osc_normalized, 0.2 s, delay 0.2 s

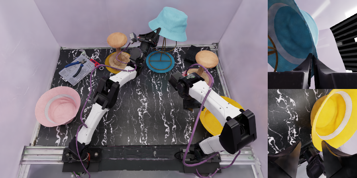R 199 -284 152, 16 -53 -83, -15 -85 51, 45. L 587 -100 311, 78 -39 49, -30 46 84, 1. Camera -156 16 958, 50 2 -86, 0 -100 -2

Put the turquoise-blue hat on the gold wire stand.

[0.000, 0.002, 0.001, 0.000, 0.000, 0.000, -0.03, -0.007, -0.012, 0.002, 0.004, 0.003, 0.004, 1.00]
